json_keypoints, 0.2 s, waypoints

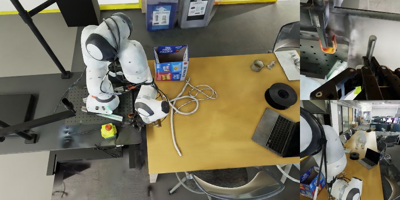R 159 -168 144, -57 6 -82, 7 -99 -12, 9. Camera 259 -599 1319, 2 45 -89, 100 -4 -1
{"arm": {"points": [227.2, -174.4, 242.4, 158.2, -153.3, 145.3, 160.3, -182.1, 142.0]}}

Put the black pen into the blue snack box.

{"arm": {"points": [241.8, -140.6, 297.8, 177.5, -135.7, 196.1, 182.6, -155.0, 193.9]}}
